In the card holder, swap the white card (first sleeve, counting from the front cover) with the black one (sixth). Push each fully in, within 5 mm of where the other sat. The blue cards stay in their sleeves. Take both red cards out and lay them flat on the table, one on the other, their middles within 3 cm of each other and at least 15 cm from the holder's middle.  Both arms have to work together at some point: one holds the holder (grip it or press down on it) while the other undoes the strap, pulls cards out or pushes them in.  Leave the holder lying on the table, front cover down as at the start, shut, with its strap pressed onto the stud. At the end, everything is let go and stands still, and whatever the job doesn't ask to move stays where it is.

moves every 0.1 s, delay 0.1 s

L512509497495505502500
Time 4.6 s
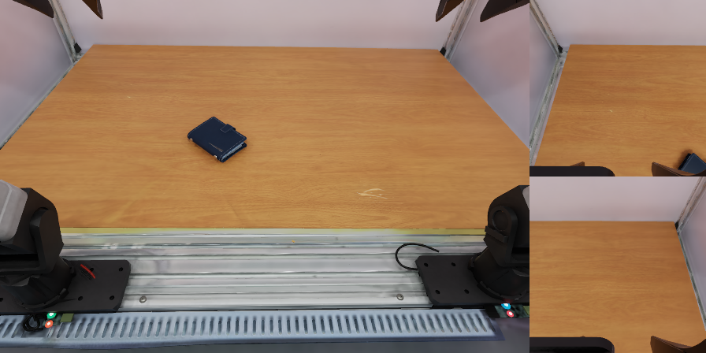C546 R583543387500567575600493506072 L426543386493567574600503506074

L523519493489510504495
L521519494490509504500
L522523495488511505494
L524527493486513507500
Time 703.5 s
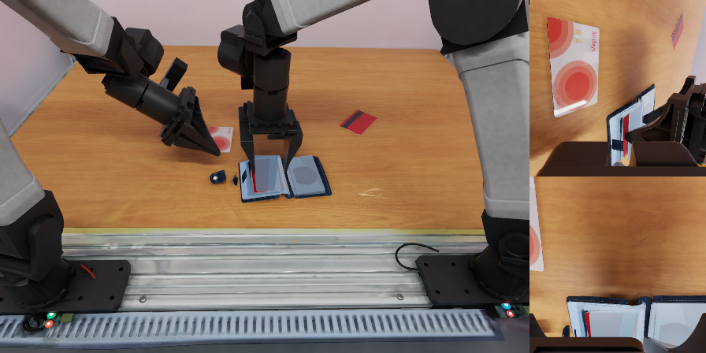C546 R506600353499600493598502518054 L482592358577564501564424506000

R504503500
R504503501
R504503501
R504503501
R504503501
R504503501
R504503501
R504503501
R504503501
R504503501
R504503501
R504503501
R504503501
R504503501
R504503501
R503501501501500503500 L500500500500500500505
R502499501502500508500
R502497499501500511500
R501494499500500514500
R500492498498501519500
R498490498497500524500
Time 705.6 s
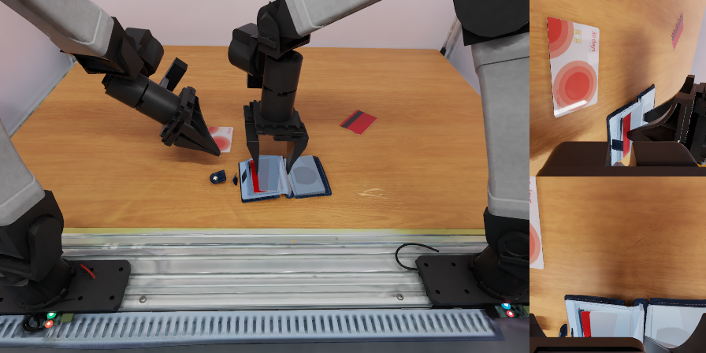C546 R507601354490599495598511518054 L482592358577564501564424506000

R495486497496500528500
R494484497496500529500
R495484497496500529500 L506502497500498499500
R495484497496500530500 L513505493500497497500
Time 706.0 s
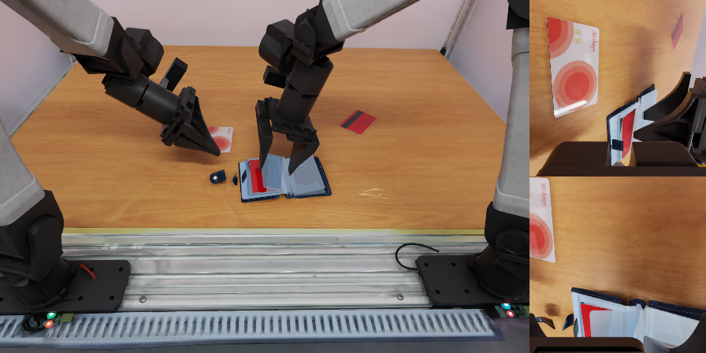C546 R508601354466594494592534517054 L482592359577564502564423505000

R496485497496499530500 L517507487498495497500
R496485496496498529500 L518506481495495497500
R496487496497498520500 L517504487495495498500
R496489496499497512500 L516502493496496500500
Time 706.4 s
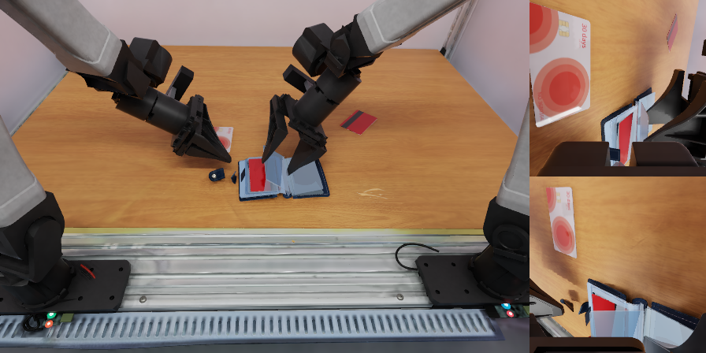C546 R508599354441580491579560513054 L487595356579560505560420505000

R496489497500498507500 L510500497497497501500
R496490497501498506500 L508503497498498501500
R496490497501498505500 L508505498
R496490497501498505500 L509507496
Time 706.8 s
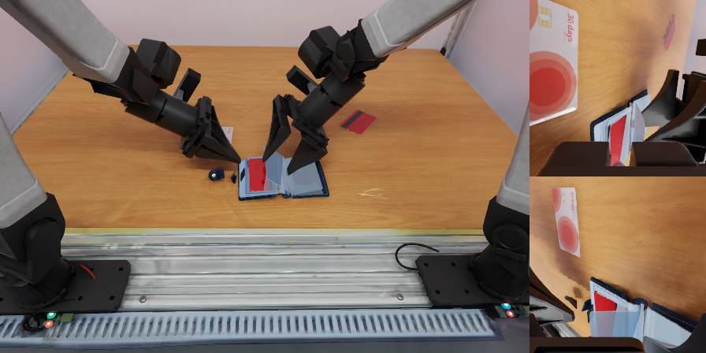C546 R508599354438578490577563512054 L491594356580559506559419506000

R496490497501498505500 L505509494497499503500
R496490497501498504500 L504509495496498503500
R496491497501498504500 L505509496497498502500
R496491498501498504500 L506509496498499502500
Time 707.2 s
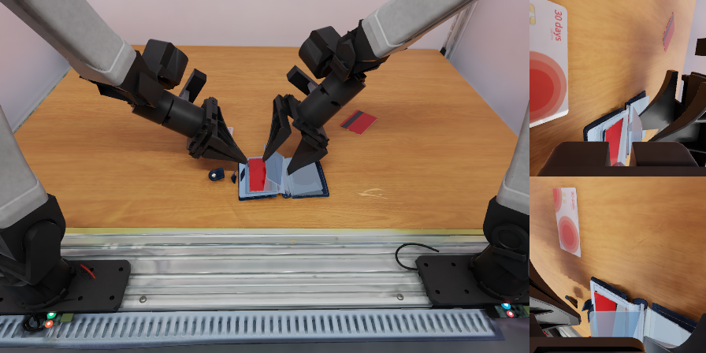C546 R508599354438578490577563512054 L494595356580559507559419507000

R496491498501498504500 L506509495498499502500
R496491498501498504500 L504508495498499502500
R497491498501499504500 L501507496498499502500
R497491498501499503500 L499507496497499502500
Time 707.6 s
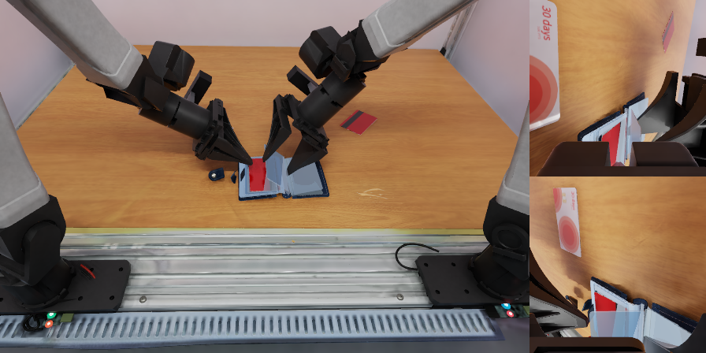C546 R508599354437577490576564512054 L496596356580559507559419507000

R497491498501499503500 L499506496498499502500
R497492499 L499506496
R497492499 L499505496
R497492499 L499504497
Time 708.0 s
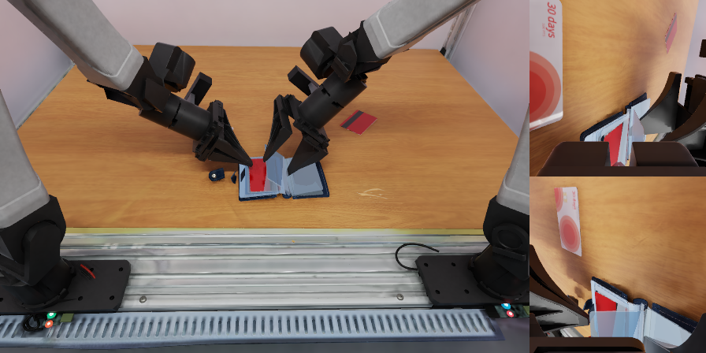C546 R509599354437577490576564513054 L496596356580560507559420508000

R497492500 L499503498
R497494500 L499502499
R498496501
R499498501
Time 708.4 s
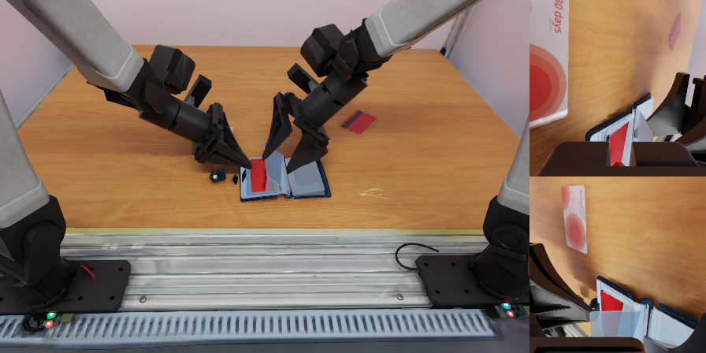C546 R508598354436576490575565513054 L496597356579561506560421509000

R499498501
R499498502
R499499502
R499499502
R499499501
R499499501
R499499501
R499499501
R499499501
R499499501 L502502500
R499499501 L503505500
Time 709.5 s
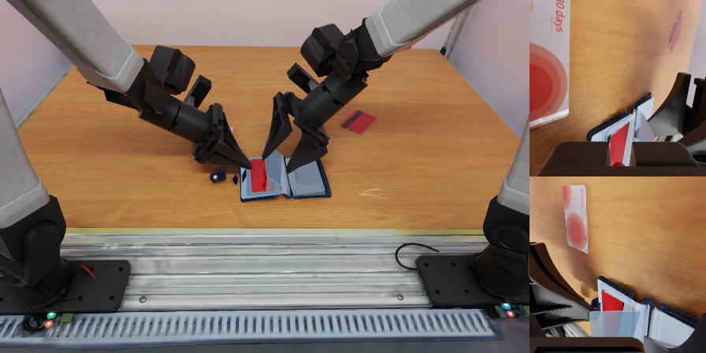C546 R508598353435576490574565514054 L496597355579561506560421509000

L504507500
L504508500
R499499501500500500514 L503507500
R498498501 L502507501
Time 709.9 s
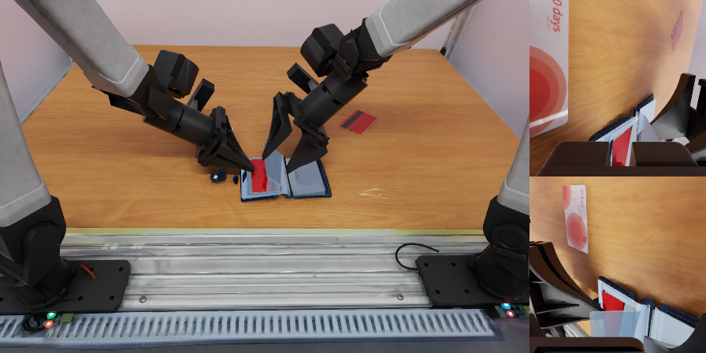C546 R508598353435576490574565514056 L497599356580560506560420508000

R498497501500500500506 L500508501
R498497502500500500493 L500510501
R504491503 L499510501
R510485503 L498510500499499503500
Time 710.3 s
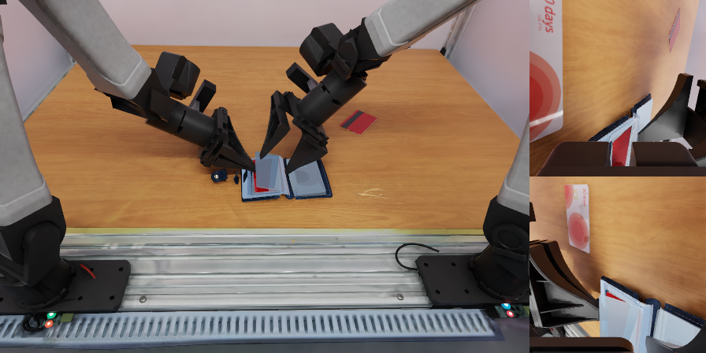C546 R508597353435576489574565514061 L498599356581558506558419508000

R515481504 L498510500500499504500
R516479508 L498510500500499504500
R527483511503500500500 L497510500500499504500
R536487510503499498500 L497510501500499504500
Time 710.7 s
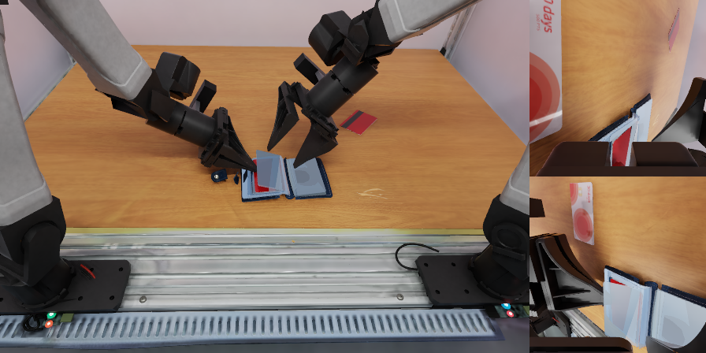C546 R512591353436576488575565512061 L498599356581558506557418508000

R539490510503499498500 L498509500500499504500
R540491511504498498500 L500509500500499504500
R541491511505497498500 L502509500500499504500
R539491511505497498500 L503508500500499503500
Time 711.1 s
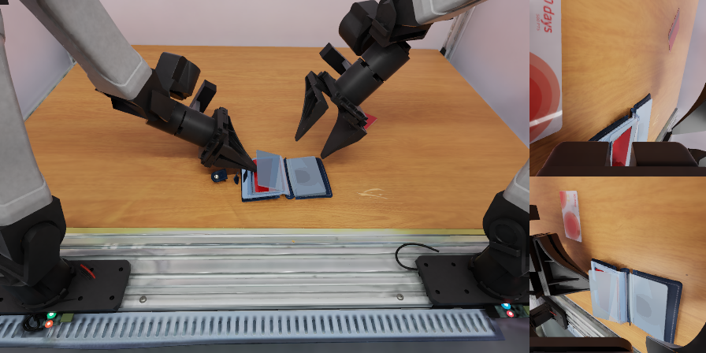C546 R524587354438578488577563510061 L498599356581558506557418508000

R540491511505497497496 L504508501499499504500
R541491511505497497500 L505509501499499504500
R541492511505497497500 L505509501500499504500
R542493511506496496500 L503509500500499504500
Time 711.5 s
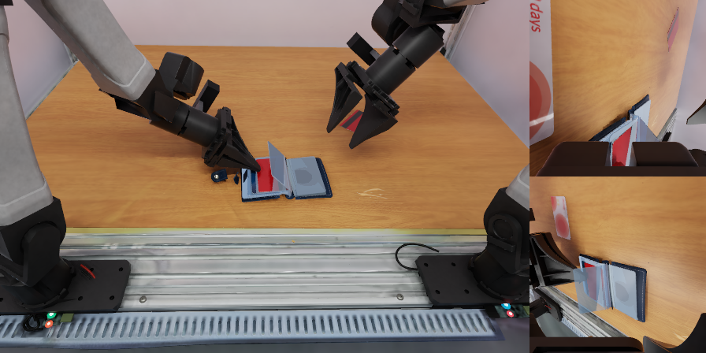C546 R537583356440579488579561510055 L500599356582558505557418508000

R544493510505496496500 L501509500500499504500
R543494510505496495500 L499509500500499504500
R531499509505497496500 L499506500500499504500
R518503506504496497500 L499503500500499504500
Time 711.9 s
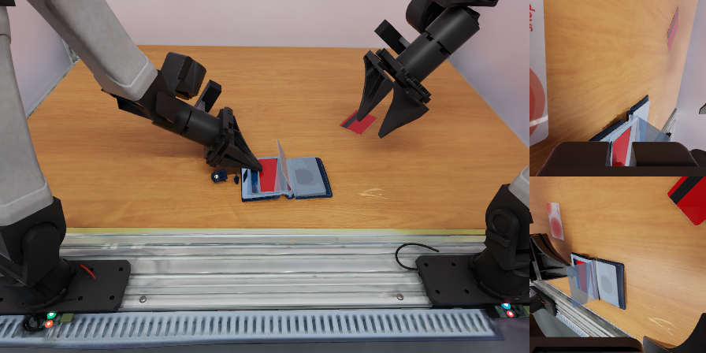C546 R549579359442581490580559512055 L501599356582558505557418508000

R510505502502497497500 L498500499500499504500
R507504502501498497500 L498498499500499504500
R507504502 L501493500500499504500
R507503501 L503489500500500504500
